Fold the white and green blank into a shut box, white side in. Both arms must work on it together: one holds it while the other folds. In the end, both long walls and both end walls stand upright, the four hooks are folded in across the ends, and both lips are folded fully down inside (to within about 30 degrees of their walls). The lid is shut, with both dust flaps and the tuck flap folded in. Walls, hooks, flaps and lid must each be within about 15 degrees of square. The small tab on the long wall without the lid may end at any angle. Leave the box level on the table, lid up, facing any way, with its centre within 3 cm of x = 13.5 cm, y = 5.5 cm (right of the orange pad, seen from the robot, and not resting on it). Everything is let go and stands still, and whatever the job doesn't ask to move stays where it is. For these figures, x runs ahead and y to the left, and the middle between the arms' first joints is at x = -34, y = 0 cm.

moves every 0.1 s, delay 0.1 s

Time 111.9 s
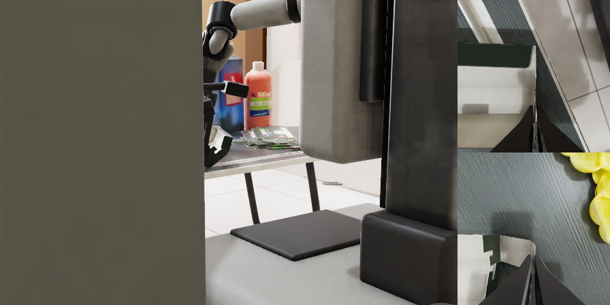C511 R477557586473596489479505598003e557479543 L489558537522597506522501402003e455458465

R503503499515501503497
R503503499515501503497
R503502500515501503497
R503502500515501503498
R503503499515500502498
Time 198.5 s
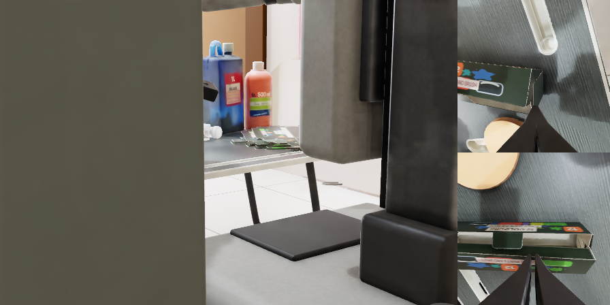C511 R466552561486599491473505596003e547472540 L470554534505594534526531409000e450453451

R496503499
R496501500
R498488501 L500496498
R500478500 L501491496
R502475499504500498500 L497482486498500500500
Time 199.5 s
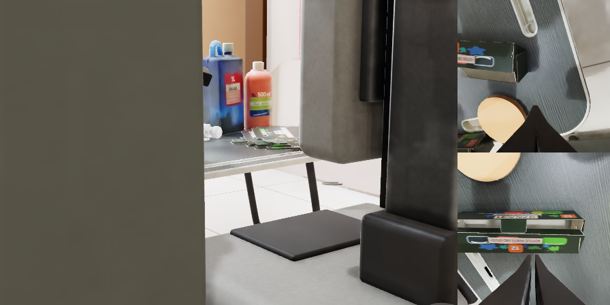C511 R468544561491600497473500596003e547467541 L468546524506595529527527407000e449444444

R499499498501482501540 L488480483495497502530
R499499498503464501540 L493481474491496502530
R501498504504466501540 L494480475492495502523
R500495508504467502534 L490479477493494502505
R500497504504461502523 L492478472491494502500
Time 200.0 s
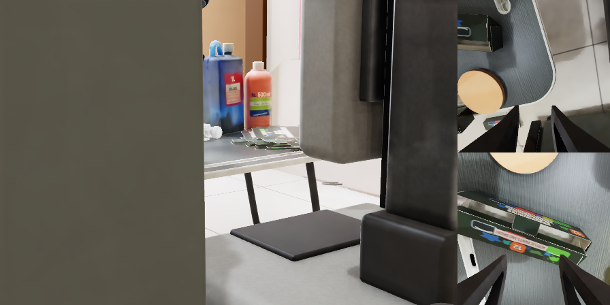C511 R467545559491600496436497577055e550463543 L465539513504598518532516407029e451435436

R502498502504466500509 L493480475492495502500
R502498504504469500500e503488501 L493480479493496502500
R500498503504470501500 L494483479493496502500
R501498504504474501500 L494484480494496502500
R500498503503479501500 L496486485496497501500
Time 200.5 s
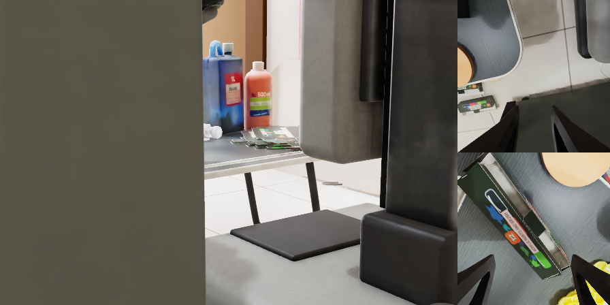C511 R467545559491599496404492528071e553458544 L462532500501600504539504408029e454428430

R500499502502486500500 L497489490497498501500
R499499502504472501500 L498493496
R499498501505453502500 L500495499
R498500497503469499500 L500496500
R497500493502491496500 L500496500
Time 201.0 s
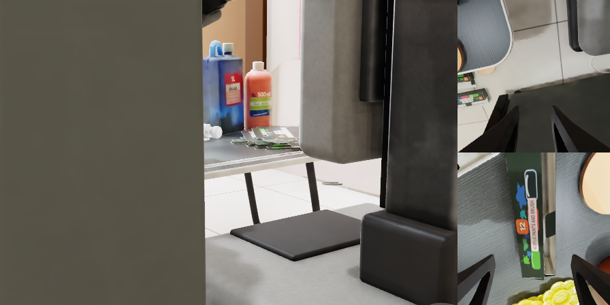C511 R469545560492600498403492477071e551457544 L461529497500600501541501409029e455425427

R497501489502499496500 L500496500
R499502491501499497500 L500496500
R500501493501499497500 L500497500
R500501494501500497500
R500502494501500497500
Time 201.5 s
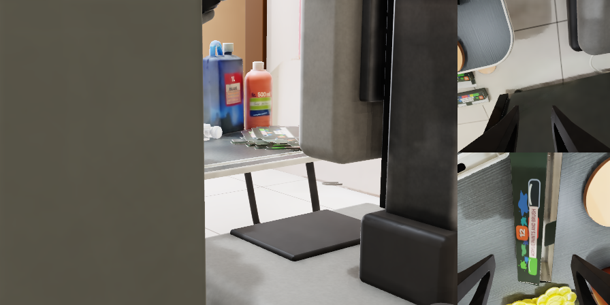C511 R469546558498600500404498473071e548457542 L461528497499600501541501409029e456425427

R499501493500499497500
R499500494
R498500496
hold
hold
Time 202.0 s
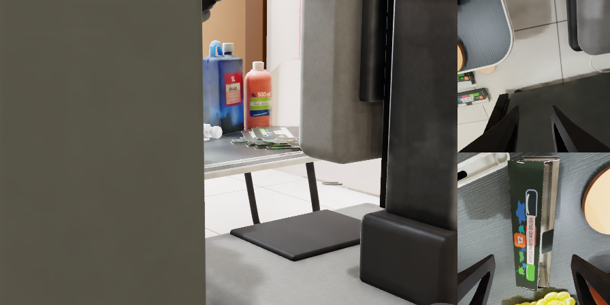C511 R468547556500600501404501472071e547457542 L461528497499600501541501409029e456425427

hold
hold
hold
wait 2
R500513499
R500524499
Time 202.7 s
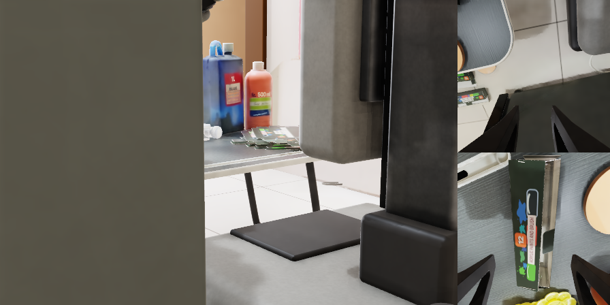C511 R468547556501600501404502472071e547458541 L461528497499600501542501409029e456425427

R500525497
R499520497
R497516498
R496514499
R498513497
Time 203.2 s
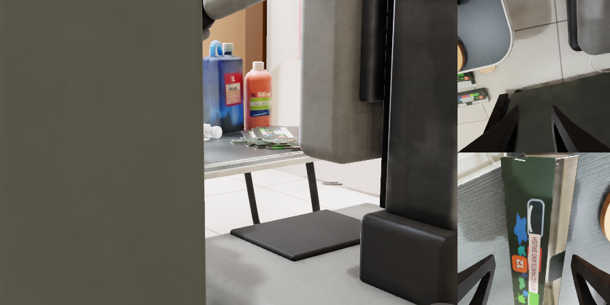C511 R469557556502600501404502472071e544463539 L461528497499600501542501409029e456425427

R497508497
R497503498
R497500499
R496500499500500501486
R494500499500500501486
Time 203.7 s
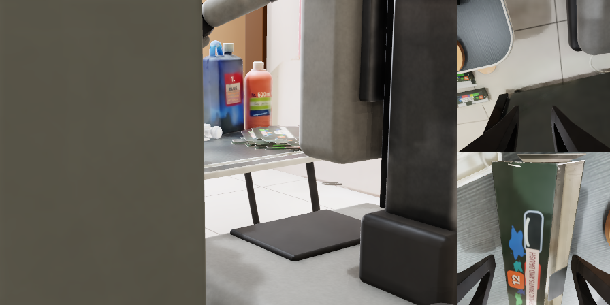C511 R469560555502600501404502472068e542465538 L461528497499600501542501409029e456425427

R493500498500500501481
R493500497500500501489
R496500498500500500495
R496500499500500500493
R495501499500500500492
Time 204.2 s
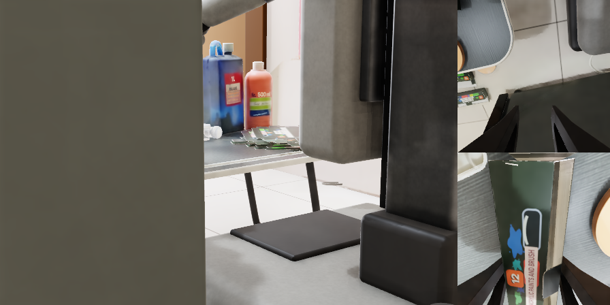C511 R466560555501600501404501473044e541465537 L461528497499600501542501409029e456425427

R496501499500500500495
R498501498
hold
hold
hold
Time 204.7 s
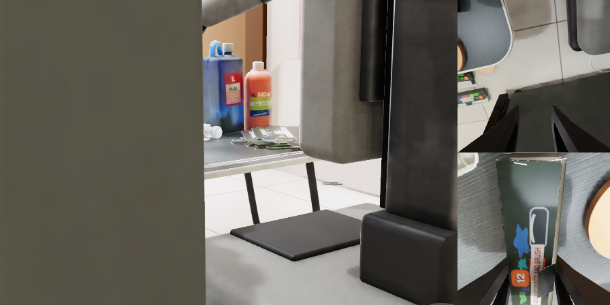C511 R465560554501600501404501473037e539465536 L461528497499600501542501409029e456425427

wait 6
R500500500500500500518
R501500500500500500518
R500500500500500500511
hold
hold
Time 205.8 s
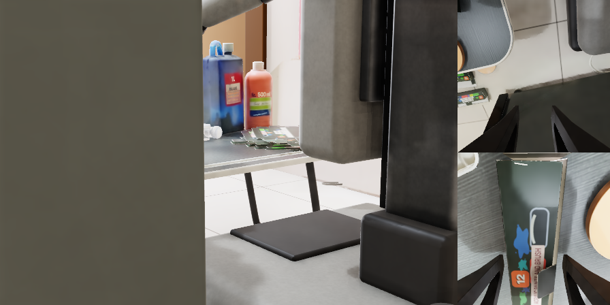C511 R465560554501600501404501473055e540465537 L461528497499600501542501409029e456425427

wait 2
R501487500
R501473500
R500460503
R501455507
R511461509501501507500
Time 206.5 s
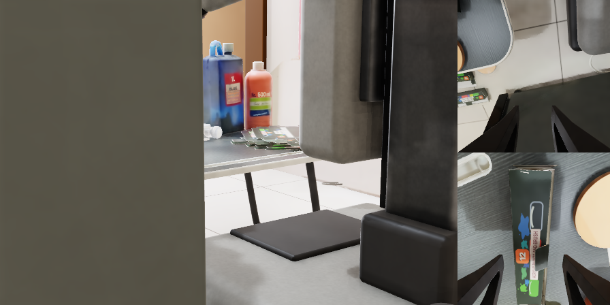C511 R465549553501600500404501471055e545460540 L461528497499600501542501409029e456425427

R519469510501502515500
R527473514501503518500
R528473516501503517500
R516482513500503510500
R505492508500502503500
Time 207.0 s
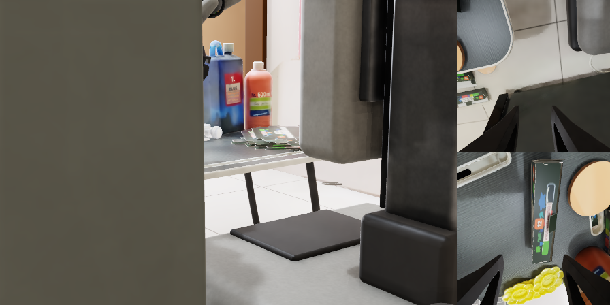C511 R474535556478598501406479472055e564448547 L461528497499600501542501409029e456425427

R498498500
R498499498
R498499499
hold
hold
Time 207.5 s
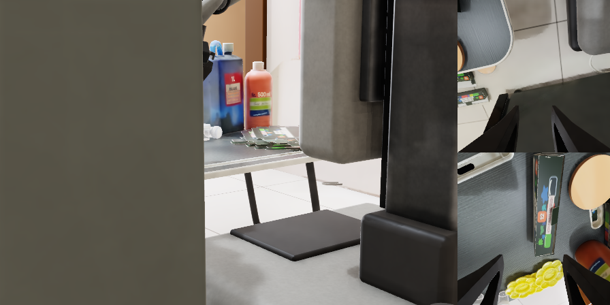C511 R474534557477597501406478472055e566447547 L461528497499600501542501409029e456425427

hold
hold
hold
hold
hold
